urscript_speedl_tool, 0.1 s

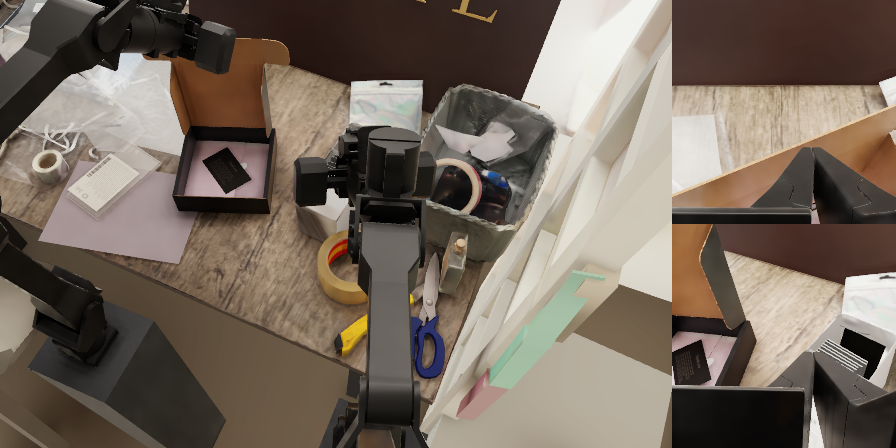R 23 663 504, -22 45 86, 98 14 17, 0. L -204 604 685, 33 65 69, 90 0 -43, 0. Camera 882, 0 86 51, 100 0 0

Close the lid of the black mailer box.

speedl(in_tool([0.000, 0.000, 0.000, 0.00, 0.00, 0.00]), a=5) # right
rq_move(255) # right
speedl(in_tool([0.040, -0.031, 0.032, 0.05, -0.16, -0.05]), a=5) # left
rq_move(255) # left
